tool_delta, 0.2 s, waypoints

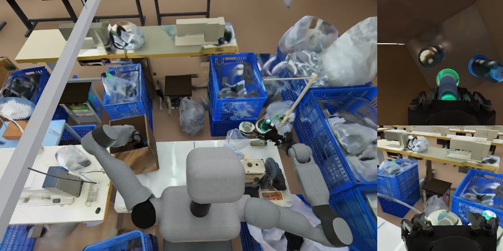R 409 1072 652, -41 47 78, 87 -4 48, 87. L -356 1285 575, 6 100 -4, 27 2 96, 38. Camera 1421, -2 85 53, 100 3 0

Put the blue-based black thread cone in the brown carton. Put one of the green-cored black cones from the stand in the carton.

R466541499489498509501 L501500520499502500462
